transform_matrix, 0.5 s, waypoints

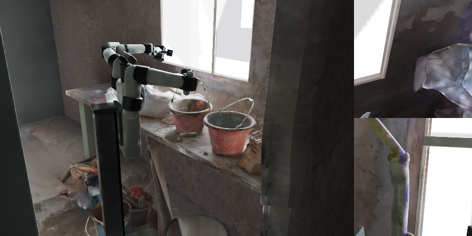R 444 211 385, 66 73 -20, 13 14 98, 59. L 414 615 463, 65 60 -47, -33 -33 -88, 53. Camera -366 -1569 827, 35 87 -34, 93 -38 0
right matrix: -0.742 0.132 0.657 0.444 0.670 0.143 0.728 0.211 0.002 0.981 -0.195 0.385; gripper: 0.059
left matrix: 0.688 -0.328 0.648 0.414 -0.726 -0.334 0.601 0.615 0.019 -0.884 -0.468 0.463; gripper: 0.053

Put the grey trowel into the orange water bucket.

right matrix: -0.723 0.330 0.606 0.414 0.688 0.274 0.672 0.148 0.056 0.903 -0.425 0.308; gripper: 0.061
left matrix: 0.688 -0.328 0.648 0.415 -0.726 -0.333 0.602 0.615 0.019 -0.884 -0.467 0.463; gripper: 0.054
